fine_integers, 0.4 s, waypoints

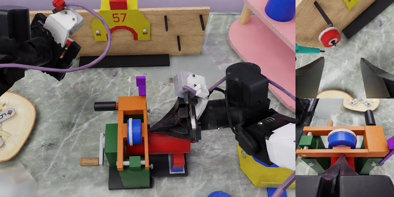R 253 -21 165, -4 99 -16, 100 4 0, 0. L 459 217 159, 76 -30 -58, -56 -76 -33, 67. Camera 5 -10 706, 51 1 -86, 1 -100 -1
25306,-2095,16530,-12938,-13470,-11038,0,45943,21704,15858,-25576,10779,-14261,6725

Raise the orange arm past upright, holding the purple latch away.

25129,-2169,16335,-12951,-13391,-10962,0,38609,19023,17021,-27033,16354,-13702,6790
